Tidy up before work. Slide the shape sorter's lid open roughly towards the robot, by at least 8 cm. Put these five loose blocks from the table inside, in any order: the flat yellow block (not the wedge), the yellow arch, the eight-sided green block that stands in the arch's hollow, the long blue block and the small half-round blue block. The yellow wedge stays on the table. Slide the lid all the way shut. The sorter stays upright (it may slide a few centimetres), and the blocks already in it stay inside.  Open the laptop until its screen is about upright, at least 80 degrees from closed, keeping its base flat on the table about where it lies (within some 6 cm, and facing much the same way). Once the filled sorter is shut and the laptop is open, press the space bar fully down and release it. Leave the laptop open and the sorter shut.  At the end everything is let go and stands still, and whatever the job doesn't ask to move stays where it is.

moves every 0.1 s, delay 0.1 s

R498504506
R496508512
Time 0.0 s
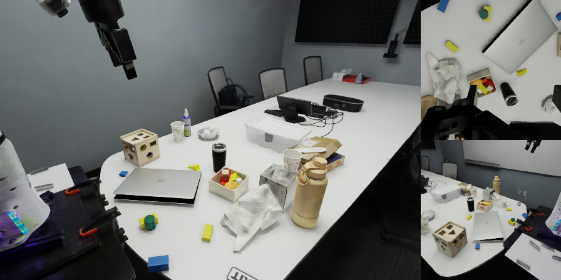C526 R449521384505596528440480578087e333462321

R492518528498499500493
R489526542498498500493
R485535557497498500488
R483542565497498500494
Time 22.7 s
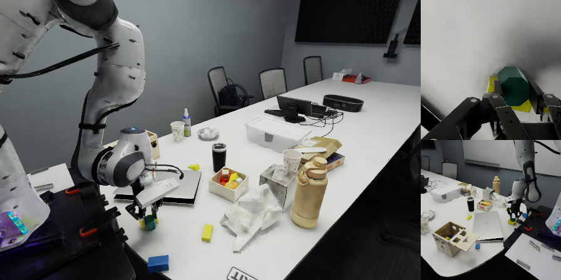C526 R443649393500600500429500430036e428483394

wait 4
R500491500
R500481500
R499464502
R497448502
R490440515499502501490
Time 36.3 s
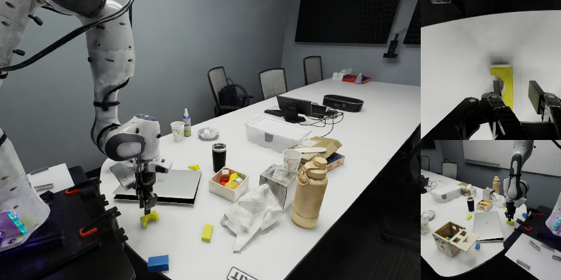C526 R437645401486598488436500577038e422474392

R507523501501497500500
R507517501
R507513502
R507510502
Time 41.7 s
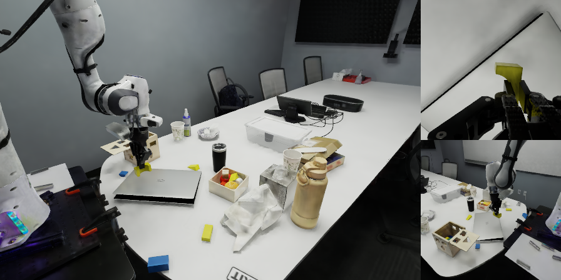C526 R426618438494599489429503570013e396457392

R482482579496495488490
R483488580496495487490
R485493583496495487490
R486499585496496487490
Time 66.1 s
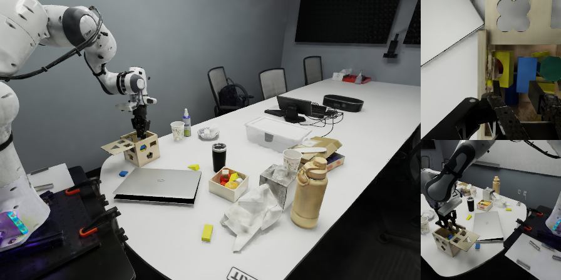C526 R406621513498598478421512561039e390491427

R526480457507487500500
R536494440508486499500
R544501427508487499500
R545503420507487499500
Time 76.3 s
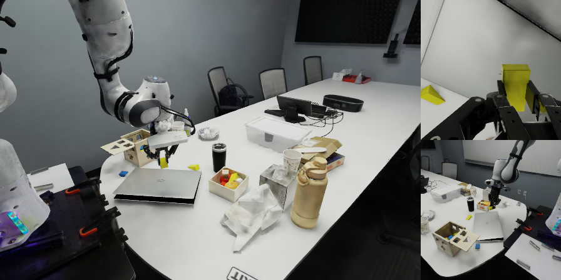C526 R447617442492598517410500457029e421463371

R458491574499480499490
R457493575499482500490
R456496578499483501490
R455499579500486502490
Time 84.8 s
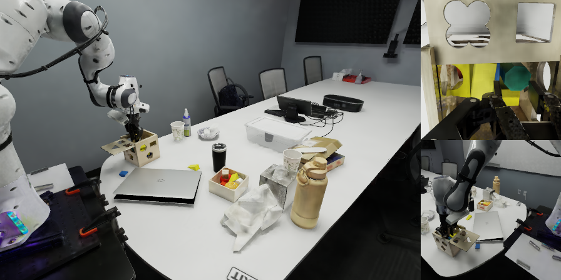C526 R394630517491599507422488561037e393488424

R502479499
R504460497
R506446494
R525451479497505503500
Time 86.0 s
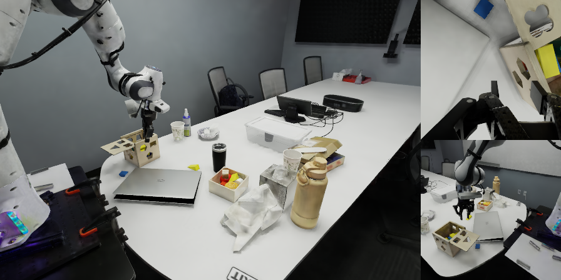C526 R417617492472596507463483591045e405473407

R482517459493540520500
R470530463494536517500
R459541467495532515500
R451548477497523510500
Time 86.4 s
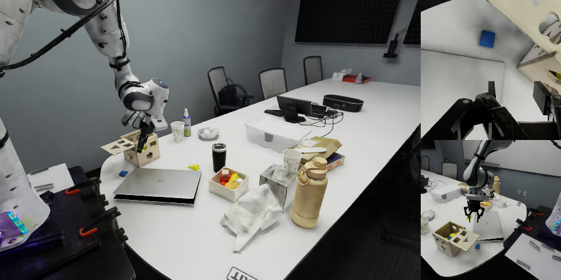C526 R412623478458589515503485599049e411473403

R449551487499516507500
R458542496500509505500
R469533503501506504500
R484519508502504503500
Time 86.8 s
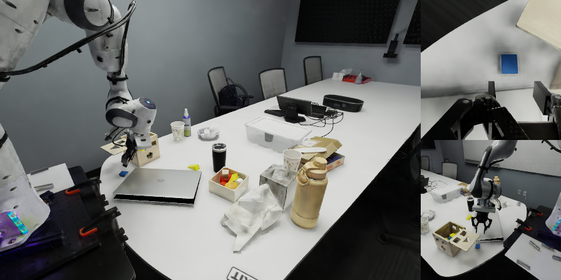C526 R398636469455587519520489597049e416479405

R494510511502503503500
R499504513502503502500
R500501514502502502500
R499501514502502502500
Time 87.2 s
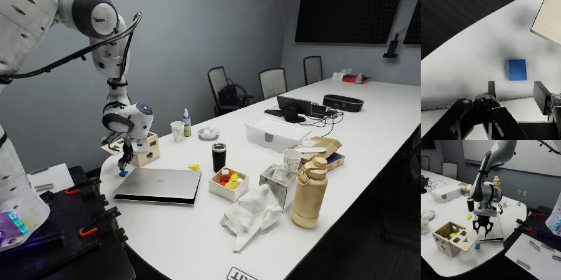C526 R396640468455587520522489597049e418482406

R498501514502501502500
R499502513502501502500
R500503510
R500504506
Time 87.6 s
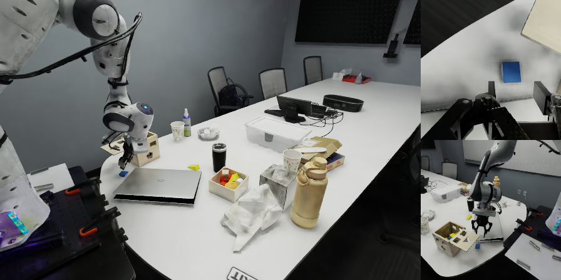C526 R395639471454586521522488597049e418483406

R500503502
hold
hold
R499498499
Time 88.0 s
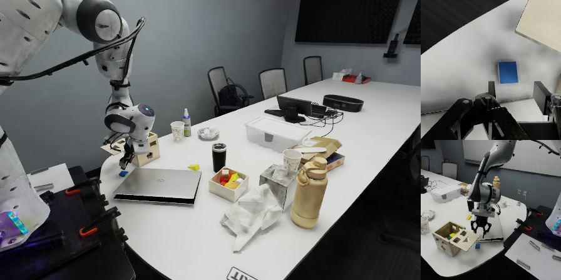C526 R396640472453586522524488596049e420485406

R500498499
R500498499
R500498499
R500498499
R500498499
R500498499
R500498499
R497506501
R493513503
R488523506
R483532508
R484535509
R486534509
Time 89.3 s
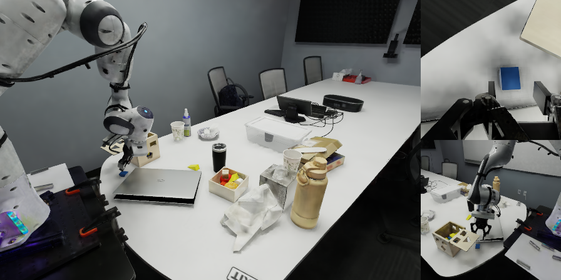C526 R392644473452585522522488597049e420488408

R490529509
R493525509
R497518508
R498513506
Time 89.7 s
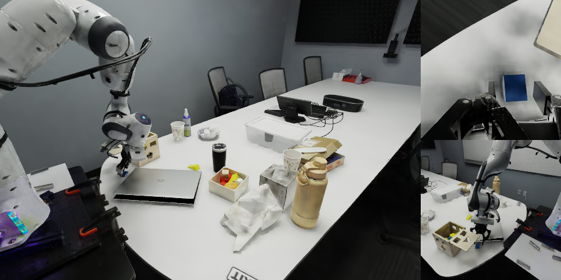C526 R389650474452585521522488597049e421494411

R500510505
R500508503
R500508503
R499508502
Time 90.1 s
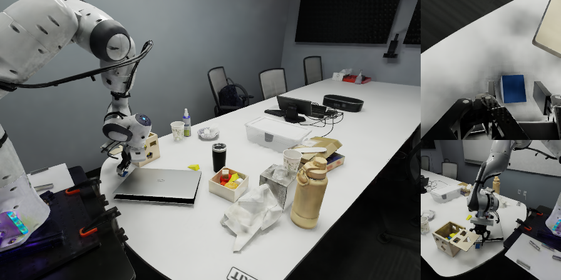C526 R389651475452585522522488597049e422495411

R499507502
R499506501
R499503501
hold
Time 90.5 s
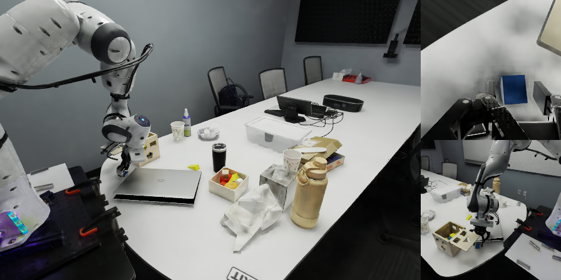C526 R388653475453586522523488597049e422497412

hold
R501499500
hold
hold
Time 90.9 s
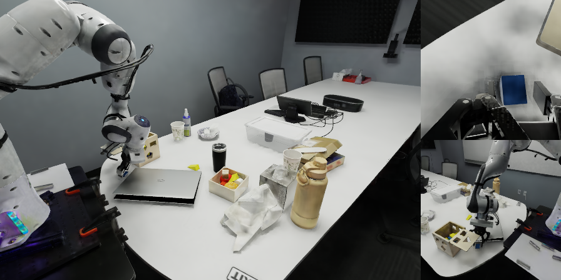C526 R389653476453586522523488597049e422497413

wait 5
R500499499500500500460
R501499499500500500460
R501499499500500500460
R500499499500500500463
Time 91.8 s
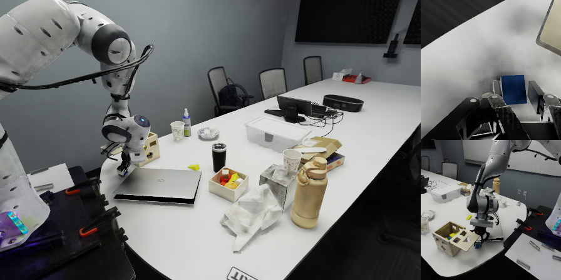C526 R389653476453586522523488597033e422497413

R500499499500500500471
R500499499500500500472
R500499499500500500472
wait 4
R505491497
R509483495
R517468493
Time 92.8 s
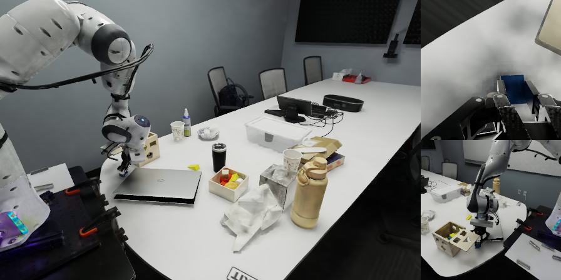C526 R389653476454586522523487596028e421496412

R522455490
R530439494499496501490
R536428497498493501490
R540421502498489500490
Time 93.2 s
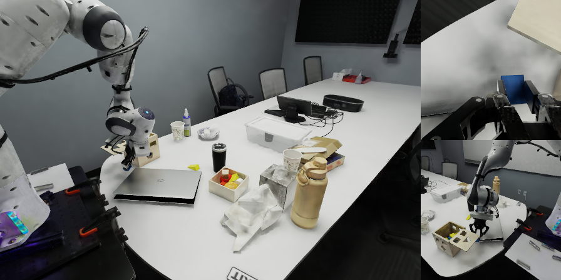C526 R397642476453585523522485597028e419487408

R541419505497486498490
R535428515496477497490
R530438526496469495490
R520460537496463495490
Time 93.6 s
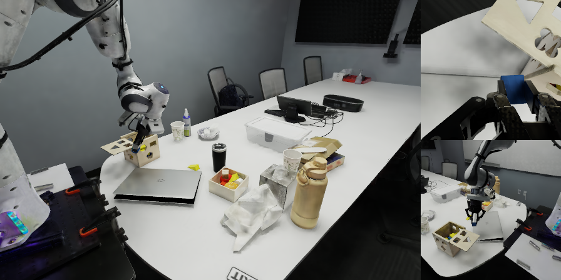C526 R409618480451586516504484599028e412472401

R514480543496460494490
R506499547496459494490
R502511551497457494490
R490518557498458495490
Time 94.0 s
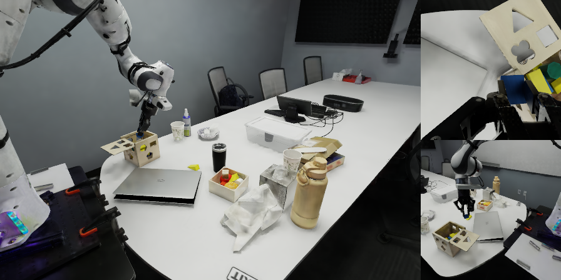C526 R411606491454589497464485592028e408473406

R480520562498460495490
R469519558498470496490
R463517552498479496490
R471515539497487497490
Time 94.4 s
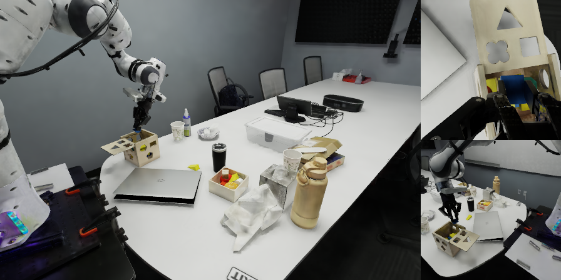C526 R401607508460590482433485572028e404486418

R482512528497491497490
R497510516497495497490
R507509509497498497490
R512508504497499497490
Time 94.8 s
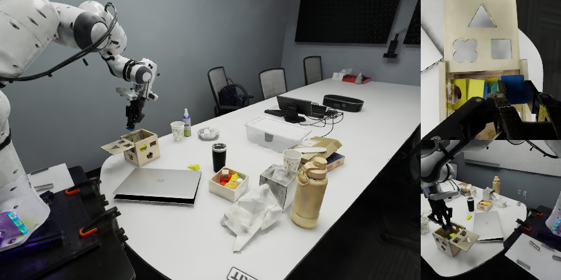C526 R391609516462590478426485565028e399493424

R512508501497500497490
R511508500497500496490
R510508499497500496490
R508507500498500497490
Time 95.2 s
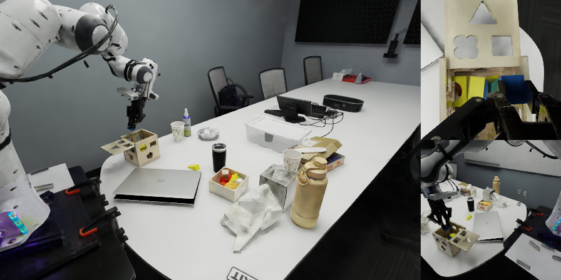C526 R393609516463590477425486565028e400495425

R505505501
R502503501
hold
hold
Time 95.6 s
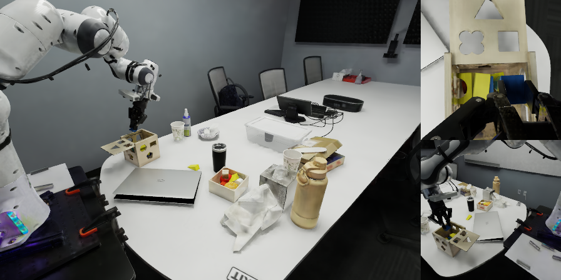C526 R394611516465591476425488565028e400497426

R498498500
R498498500
R498498499
R499499499
hold
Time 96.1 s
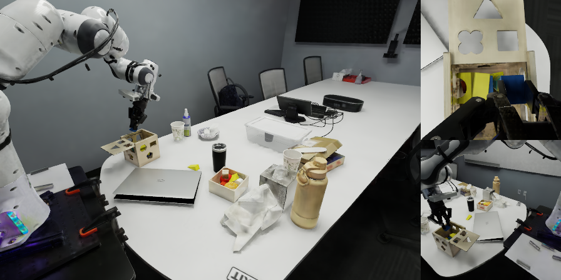C526 R394611517465591476425488565028e400497426

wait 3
R498510498
R496521498
R494531498
R493540499
R494539501
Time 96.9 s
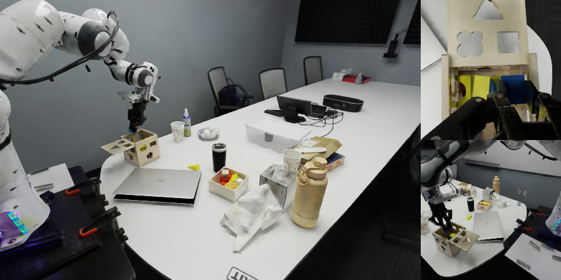C526 R393615516465590475425489565028e400499427

R497534503
R499528504
R501524506
R502517507
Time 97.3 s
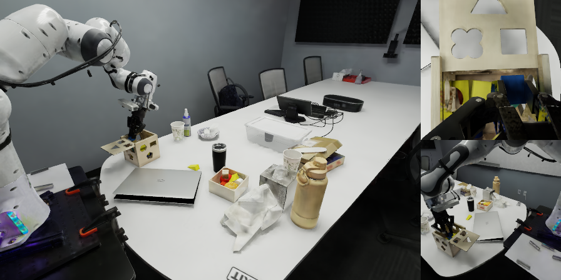C526 R391624514465590474425489566028e399503428

R503512508
R503508508
R503506508
R502506507
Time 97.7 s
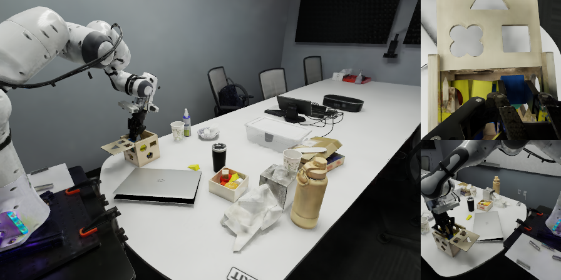C526 R391626515465590474425489566028e399504429

R502507506
R501507505
R501505504
R501503502
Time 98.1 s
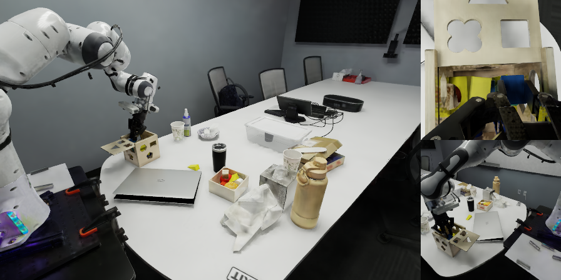C526 R392627516465591476426489566028e399505429

hold
hold
hold
hold
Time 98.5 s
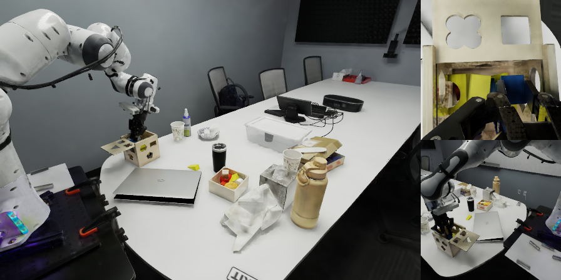C526 R392628516465591476425489565028e399506429

hold
hold
R499499499499501500514
R499499499499501500509
R499499499499501500509
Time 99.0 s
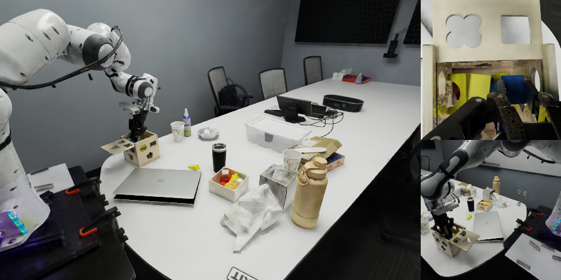C526 R392627516465591476425489565031e399506429

hold
hold
hold
hold
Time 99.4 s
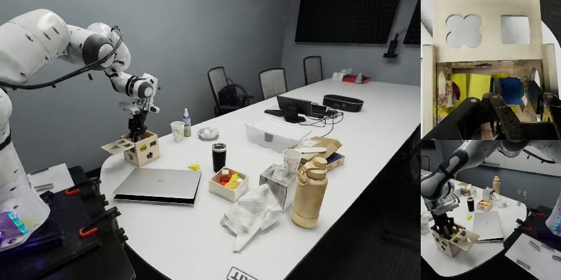C526 R392627516465591476425489565037e399506429

hold
hold
hold
hold
R503491502
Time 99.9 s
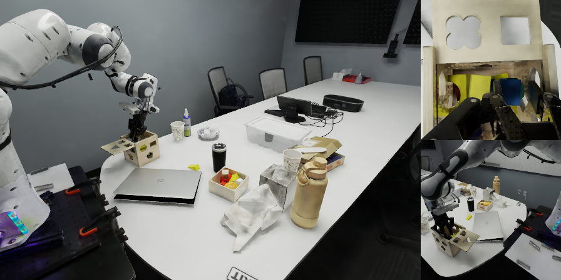C526 R392627516465591476426489566037e399506429

R506482504
R510469506
R512458507
R503460494501500499495
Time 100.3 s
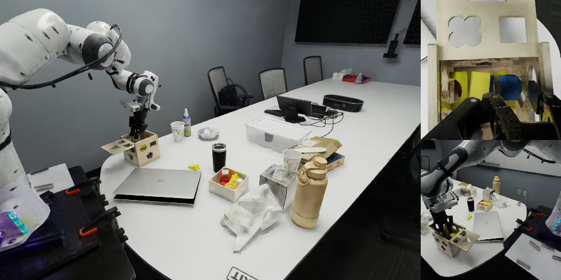C526 R393623518466591475425489566037e399505429

R493467480501500498495
R480480461500499497490
R471490447500499496493
R464497436501499495488
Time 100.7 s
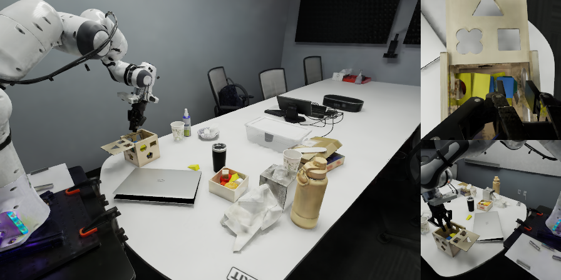C526 R392614515468591475425491565028e398496426

R460500429501499495493
R458501423502499494487
R457500421502499494492
R459500423502499494487
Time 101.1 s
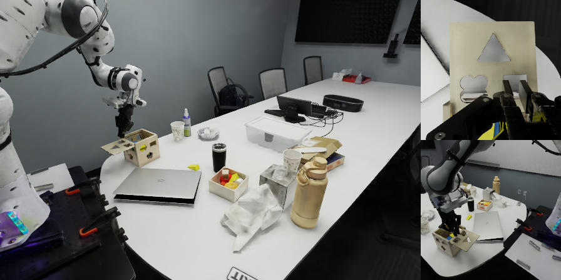C526 R381617500473593474423495564013e393483421

R462499426503499494494
R470502438503499494492
R477506448503499495500
R486514464503499497500
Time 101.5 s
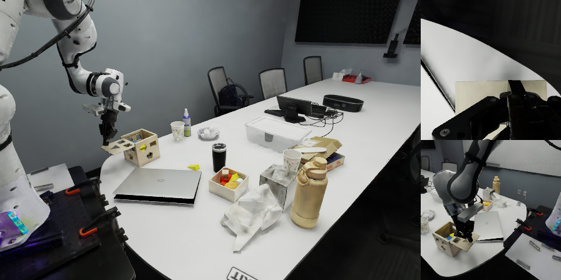C526 R369619482478594474422499563002e388473415

R494522476503499498500
R499526486
R501527491
R501521495
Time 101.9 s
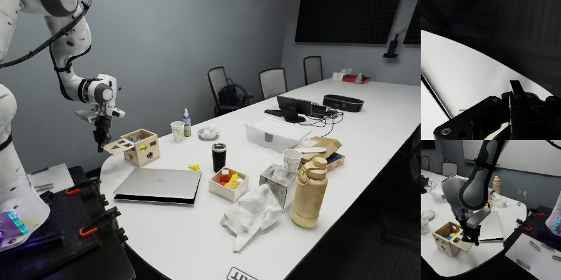C526 R367624476479594475422500563000e386472415

R500514496
R500508498
R500504499
R501503500
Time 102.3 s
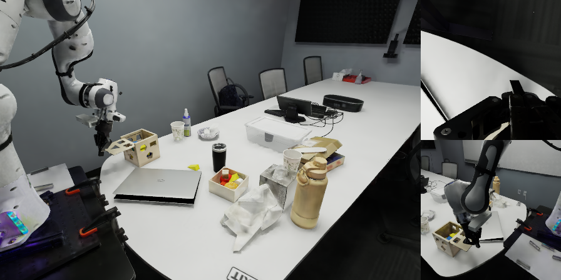C526 R367628475479594475423500564000e387474416

R501503499
R500502498
R500502497
R499501497
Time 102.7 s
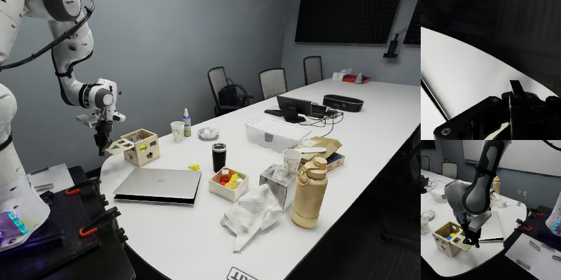C526 R367628475480595476422500562000e387474417

R499500498
hold
hold
hold
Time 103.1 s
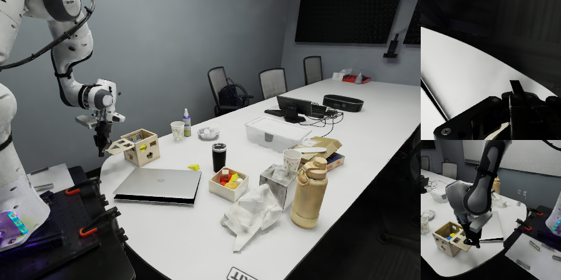C526 R367629475480595476422500562000e387474417

hold
R505499507
R511499513
R517499521
R521500527
R523502528
R524504529
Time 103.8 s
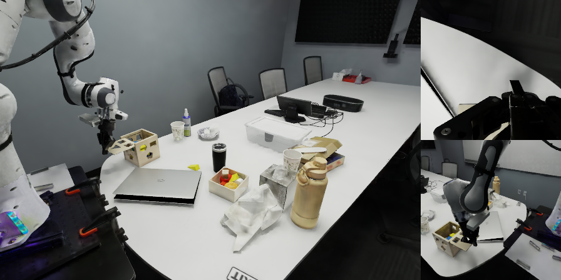C526 R371628479481596478422500563000e387475417

R524505530
R525506531498499502500
R525505531498499502500
R525505531498498502500
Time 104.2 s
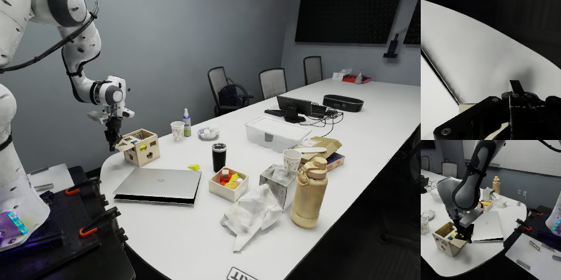C526 R377628486482596478423500564000e389478419

R522505528498498502500
R518505524498498502500
R515505520498498502500
R514504518498498502500
